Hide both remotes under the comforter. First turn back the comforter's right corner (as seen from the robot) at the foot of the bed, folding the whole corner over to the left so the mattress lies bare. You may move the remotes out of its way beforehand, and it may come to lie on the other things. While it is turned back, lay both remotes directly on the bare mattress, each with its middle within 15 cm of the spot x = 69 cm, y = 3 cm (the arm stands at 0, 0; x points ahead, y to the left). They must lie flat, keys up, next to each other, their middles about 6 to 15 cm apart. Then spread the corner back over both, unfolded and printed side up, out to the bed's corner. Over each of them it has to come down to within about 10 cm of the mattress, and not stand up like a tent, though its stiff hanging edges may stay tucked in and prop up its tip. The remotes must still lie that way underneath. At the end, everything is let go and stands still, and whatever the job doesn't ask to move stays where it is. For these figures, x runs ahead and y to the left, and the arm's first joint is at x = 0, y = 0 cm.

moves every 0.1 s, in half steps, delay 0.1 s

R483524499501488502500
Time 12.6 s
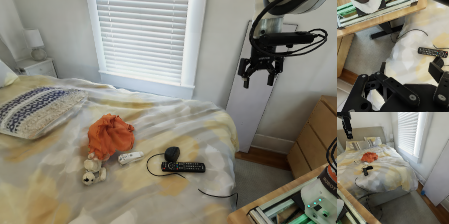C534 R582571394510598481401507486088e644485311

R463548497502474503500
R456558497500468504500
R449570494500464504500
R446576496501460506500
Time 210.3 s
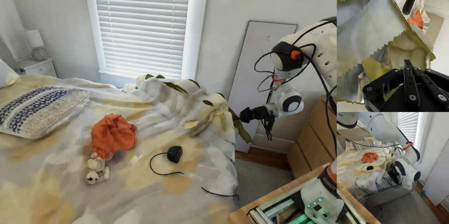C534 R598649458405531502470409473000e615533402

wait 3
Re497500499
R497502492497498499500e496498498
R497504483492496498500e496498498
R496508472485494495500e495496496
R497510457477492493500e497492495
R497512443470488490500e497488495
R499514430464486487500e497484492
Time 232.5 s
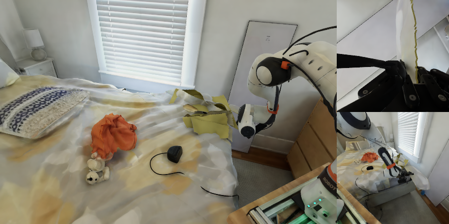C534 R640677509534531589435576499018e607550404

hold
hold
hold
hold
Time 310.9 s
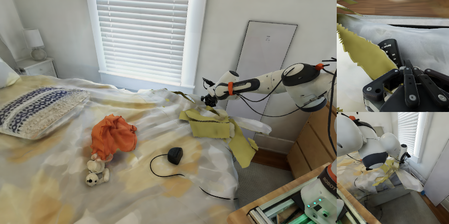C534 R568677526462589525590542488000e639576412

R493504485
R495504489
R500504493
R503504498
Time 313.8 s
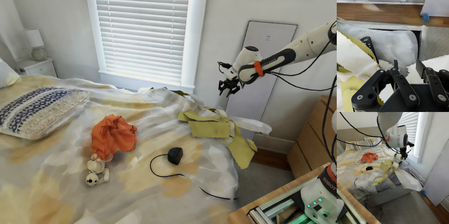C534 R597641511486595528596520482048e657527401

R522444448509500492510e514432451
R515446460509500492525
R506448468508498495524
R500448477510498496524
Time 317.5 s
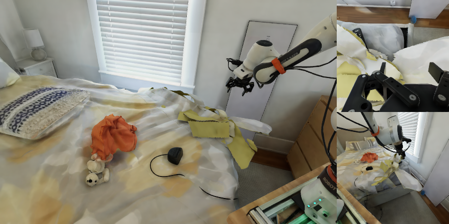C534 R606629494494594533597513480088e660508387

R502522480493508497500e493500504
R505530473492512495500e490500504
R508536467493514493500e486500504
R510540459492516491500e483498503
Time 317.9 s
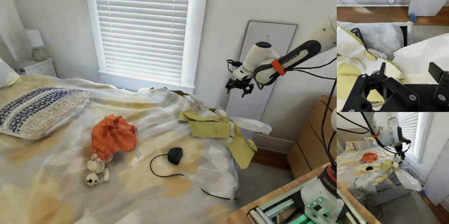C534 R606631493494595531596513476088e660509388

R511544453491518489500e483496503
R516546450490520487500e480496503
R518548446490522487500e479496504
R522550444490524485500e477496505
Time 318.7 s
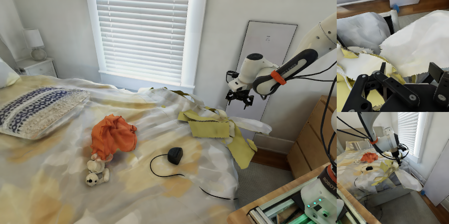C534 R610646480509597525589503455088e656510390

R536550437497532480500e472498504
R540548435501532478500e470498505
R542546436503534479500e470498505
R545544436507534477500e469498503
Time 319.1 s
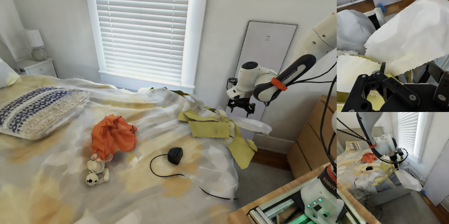C534 R614654472520596521581496442088e653511392

R550540436510534478500e467498504
R552538439511534476500e466498502
R554534440514534477500e466498502
R555530444518534477500e464498503
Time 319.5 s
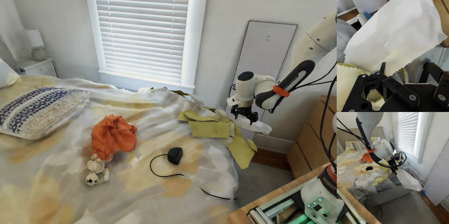C534 R621661464533592521569492428088e649512393

R556524446521532477500e463498502
R558520450525532480500e463496502
R559516454528532480500e462496500
R558512457531530481500e462496500
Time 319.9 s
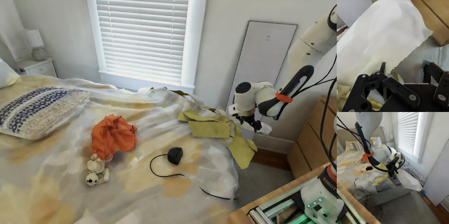C534 R628667457545586524555495417088e645513395

R558508461534528483500e462498500
R556504465537526484500e462498500
R555498468539524487500e463498497
R551494473542522488500e463496497
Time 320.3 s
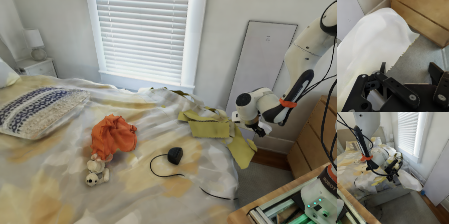C534 R636670453554578531543507410088e640514395

R549490476544520491500e462496496
R547488480545518493500e460498497
R544486484546516497500e459498495
R539482487548514501500e461498494
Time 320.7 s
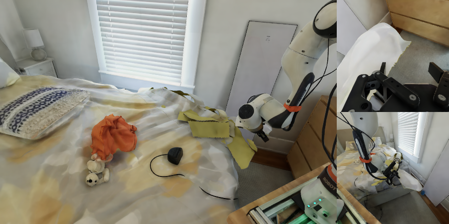C534 R643670450560569541533526409088e636515396

R535480492549512503500e462496493
R531476493548510505500e462496493
R527476495547508508500e462498493
R522474498547506511500e464496492
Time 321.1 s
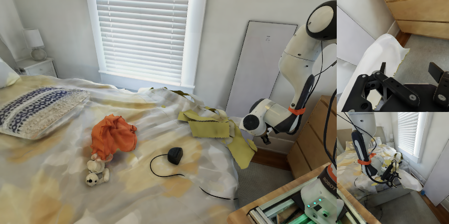C534 R647669450560560553526548416088e631515396

R518472498546504514500e464496492
R514472500546502516500e466496491
R512470500545500519500e465496489
R507470500542498521500e465496489
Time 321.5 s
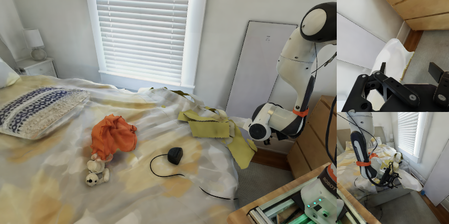C534 R649667452557551564519568429088e626516395

R504470500540498522500e467496488
R500470500538496523500e468496490
R497470499536496524500e469498489
R494472499535494525500e470498490
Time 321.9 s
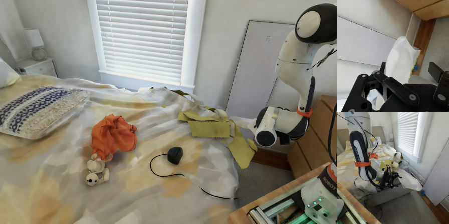C534 R649664453550545574509582444088e622516395

R492472498531494528500e472498489
R492474498529494527500e474496488
R491474496527494528500e474496488
R489474497526494526500e476496489
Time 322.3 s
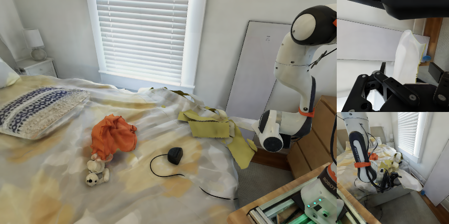C534 R648662454541540582497590457088e618516394

R488474496523492526500e476496489
R488476496519492523500e479496489
R489476493517492523500e481496488
R490478492515494521500e482496490
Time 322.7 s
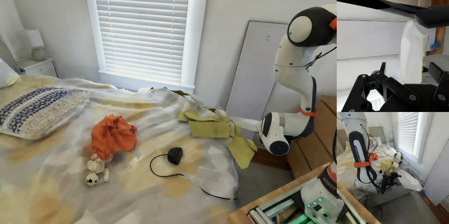C534 R645660455532537587484593467088e615516393

R490478492514494519500e484496489
R490478492513494518500e485496491
R493480493511494514500e487496491
R495482492510496513500e489496493
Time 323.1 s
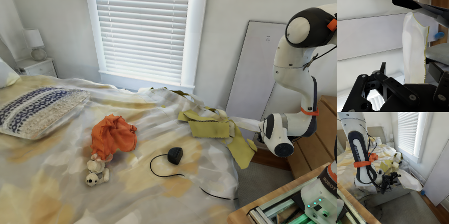C534 R643659455526535590474592472088e613516392

R497482492508496509500e490496492
R499484491507496507500e491496494
R502486492505498504500e494496494
R504486491e497496495
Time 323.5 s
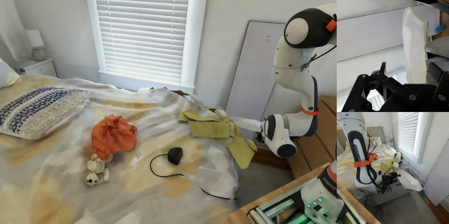C534 R641658455522534591468591474088e612516392

R505486492
R505486492
R503488493
R502490496
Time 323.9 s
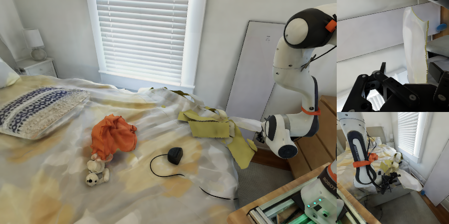C534 R642657455522533592468591474088e611516391

R501492497
R500494500
R500494500
R501494502
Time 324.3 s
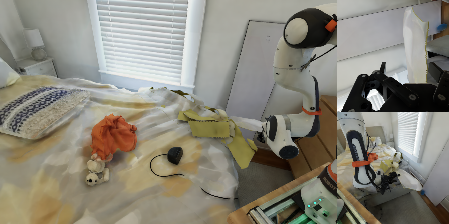C534 R642657454522533592469591475088e611516391

R500496500
hold
hold
hold
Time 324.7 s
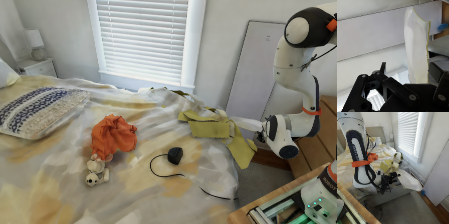C534 R642656454522533592468592475088e611516391

hold
hold
R491528508505500497488
R482556513508500495488
R476580518512502493492
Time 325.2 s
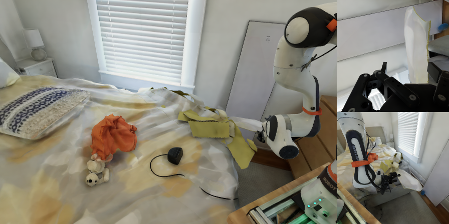C534 R641656455522532592469592476080e611517391

R471606521514502492489
R470620524515504490488
R473624524515504490489e444662547
R478612537512504493500e457644536
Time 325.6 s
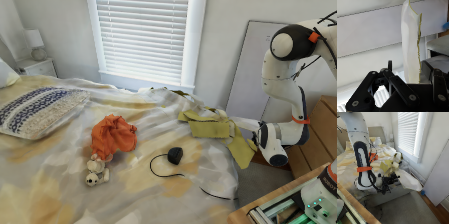C534 R637665457522525594472594482064e606529397

R480598550510504494500
R489574561507504496500
R498554565505504497500
R496542554
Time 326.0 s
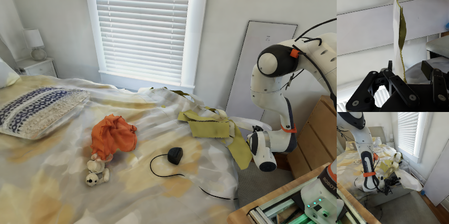C534 R635675463523520595473595486064e602542400

R492544555
R490546551
R486546553
R482542547
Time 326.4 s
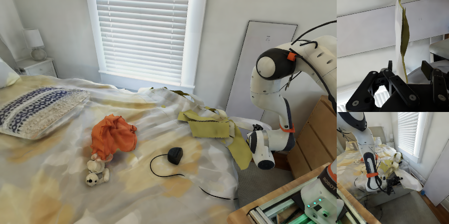C534 R638676468525519595474596488064e603545401

R479540546
R478538544
R477536550
R477534550
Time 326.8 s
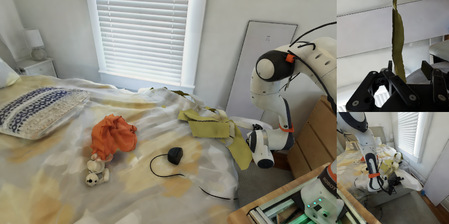C534 R639678470525519595474596488064e603546402

R479532553
R477528554
R476526553
R474524549
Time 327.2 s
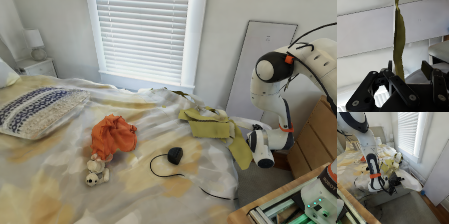C534 R640679471525520595475596487064e604548403

R470524547
R469522545
R469522545
R469522545
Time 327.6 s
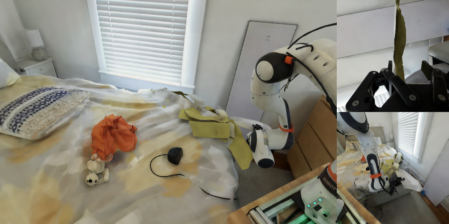C534 R640679472525520595475596487064e604548403

R469520545
R469520545
R469520545
R468520543
R468520543
R468520543
R468520543
R500500500
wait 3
R496504500
R497506502
